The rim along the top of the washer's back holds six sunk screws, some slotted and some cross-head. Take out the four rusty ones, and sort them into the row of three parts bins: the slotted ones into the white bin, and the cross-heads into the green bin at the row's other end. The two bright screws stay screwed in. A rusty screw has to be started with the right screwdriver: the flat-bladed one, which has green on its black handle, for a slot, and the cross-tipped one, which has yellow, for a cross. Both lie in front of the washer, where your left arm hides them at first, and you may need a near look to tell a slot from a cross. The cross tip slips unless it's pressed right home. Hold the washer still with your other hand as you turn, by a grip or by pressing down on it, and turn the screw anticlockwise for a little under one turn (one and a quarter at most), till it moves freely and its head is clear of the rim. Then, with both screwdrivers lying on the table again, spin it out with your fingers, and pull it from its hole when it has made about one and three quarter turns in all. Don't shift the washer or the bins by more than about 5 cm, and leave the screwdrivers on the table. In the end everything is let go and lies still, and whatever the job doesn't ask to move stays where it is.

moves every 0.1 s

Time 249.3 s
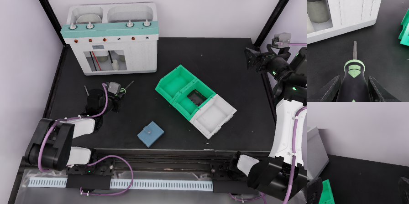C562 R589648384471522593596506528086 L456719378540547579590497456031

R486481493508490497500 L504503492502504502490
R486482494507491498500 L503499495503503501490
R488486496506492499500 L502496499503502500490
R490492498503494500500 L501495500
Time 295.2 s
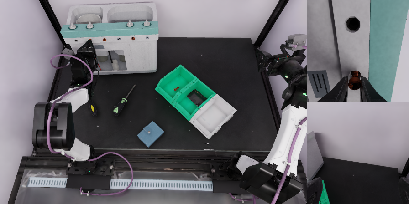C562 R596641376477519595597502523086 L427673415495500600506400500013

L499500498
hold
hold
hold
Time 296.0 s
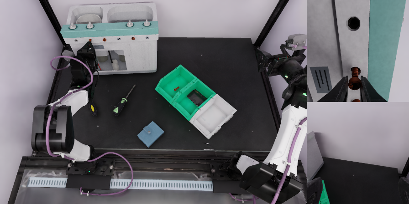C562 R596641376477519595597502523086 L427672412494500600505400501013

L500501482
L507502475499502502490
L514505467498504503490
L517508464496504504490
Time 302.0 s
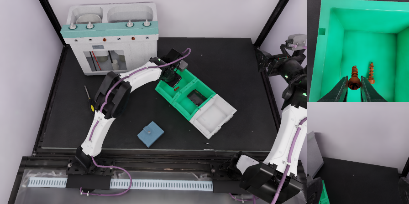C562 R596641376477519595597502523086 L521725402531588536571504430019

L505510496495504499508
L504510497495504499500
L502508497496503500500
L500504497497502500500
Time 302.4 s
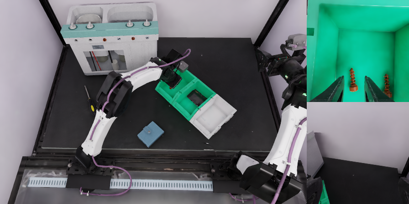C562 R596641376477519595597502523086 L522728401532589532569501427022

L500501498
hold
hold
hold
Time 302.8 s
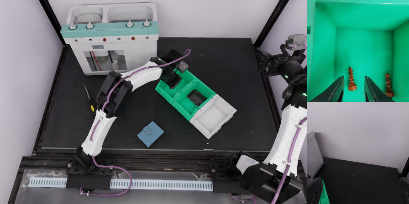C562 R596641376477519595597502523086 L522728401533589531568500427022

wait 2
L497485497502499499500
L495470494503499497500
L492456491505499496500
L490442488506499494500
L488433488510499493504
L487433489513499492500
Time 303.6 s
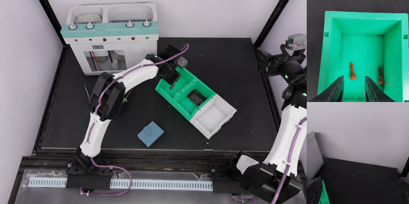C562 R596641376477519595597502523086 L520714398537586535568501427024

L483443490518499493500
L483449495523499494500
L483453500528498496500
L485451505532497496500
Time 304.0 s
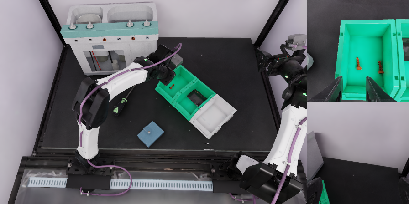C562 R596641376477519595597502523086 L514703395540578548568509428026

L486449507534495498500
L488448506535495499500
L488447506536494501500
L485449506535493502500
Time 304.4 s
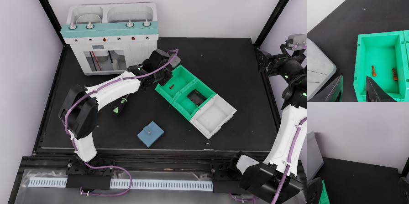C562 R596641376477519595597502523086 L510693395537564567569530434026

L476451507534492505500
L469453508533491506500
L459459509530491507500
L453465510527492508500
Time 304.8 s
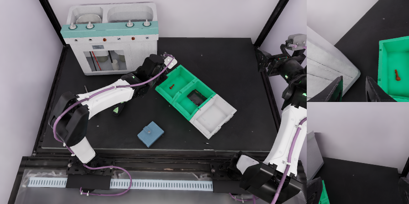C562 R596641376477519595597502523086 L503686395530548582567551446026

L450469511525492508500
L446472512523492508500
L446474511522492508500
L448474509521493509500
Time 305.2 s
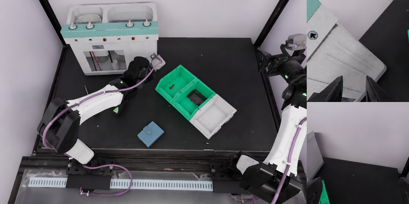C562 R596641376477519595597502523086 L488683398522537590563566458026

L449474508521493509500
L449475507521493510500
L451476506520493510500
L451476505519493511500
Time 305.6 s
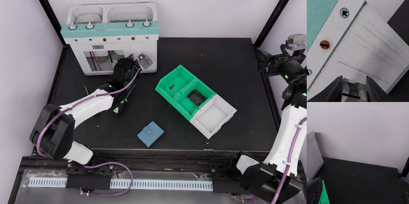C562 R596641376477519595597502523086 L473680401512527596556578471026

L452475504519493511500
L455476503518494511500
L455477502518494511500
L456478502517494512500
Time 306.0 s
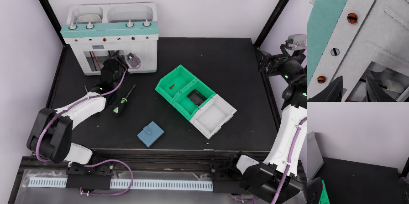C562 R596641376477519595597502523086 L458678404502517599546587484026

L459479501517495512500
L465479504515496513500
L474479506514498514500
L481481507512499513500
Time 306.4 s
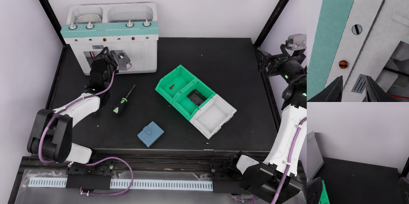C562 R596641376477519595597502523086 L446674407495508600534594495026

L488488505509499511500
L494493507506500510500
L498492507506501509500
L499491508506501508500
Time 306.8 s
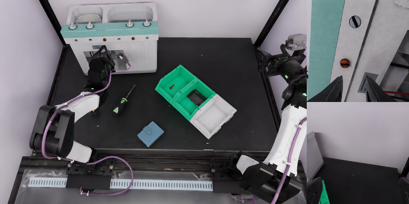C562 R596641376477519595597502523086 L444675409494506600524597496026

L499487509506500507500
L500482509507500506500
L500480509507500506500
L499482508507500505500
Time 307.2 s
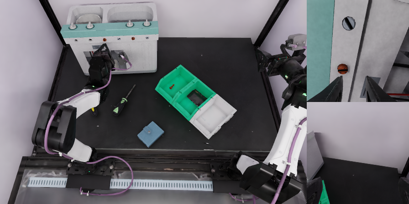C562 R596641376477519595597502523086 L444676412494506600515599495026

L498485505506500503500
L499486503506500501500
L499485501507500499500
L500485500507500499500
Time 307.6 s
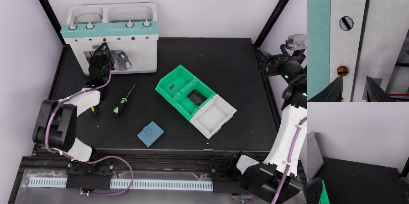C562 R596641376477519595597502523086 L443676413494506600512599495026

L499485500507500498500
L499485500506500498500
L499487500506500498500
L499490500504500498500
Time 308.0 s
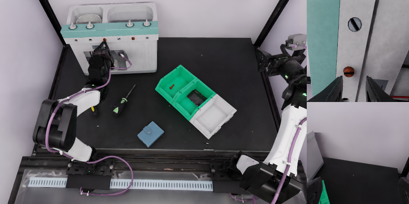C562 R596641376477519595597502523086 L443673413494502600512599499026

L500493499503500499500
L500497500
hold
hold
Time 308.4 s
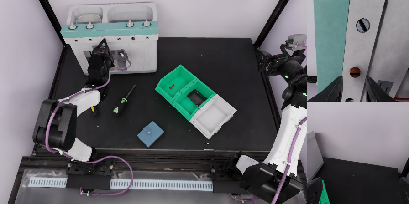C562 R596641376477519595597502523086 L443672413494500600513599501026

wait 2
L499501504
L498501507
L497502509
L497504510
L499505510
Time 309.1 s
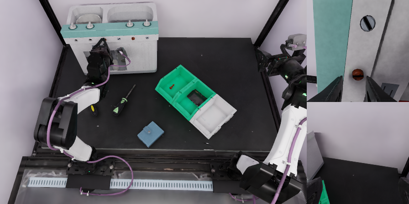C562 R596641376477519595597502523086 L442671416494499600513599502026

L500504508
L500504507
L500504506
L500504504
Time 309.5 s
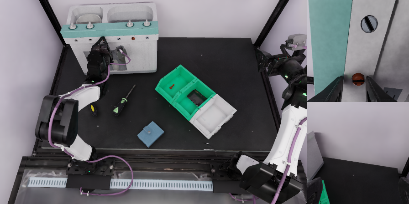C562 R596641376477519595597502523086 L442671418494499600513599502026

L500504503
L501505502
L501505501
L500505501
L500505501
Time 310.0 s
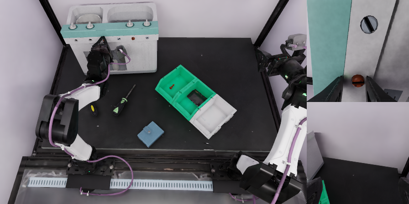C562 R596641376477519595597502523086 L442671418494499600513599502026

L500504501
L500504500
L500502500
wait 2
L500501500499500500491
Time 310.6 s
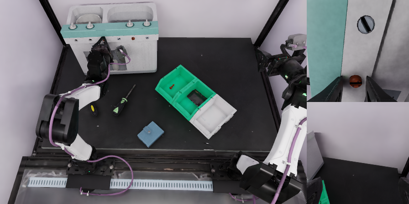C562 R596641376477519595597502523086 L442672418494500600513599501024

L500502500499500500491
L500502500499500500477
L500501500500500500483
L500500500500500500488
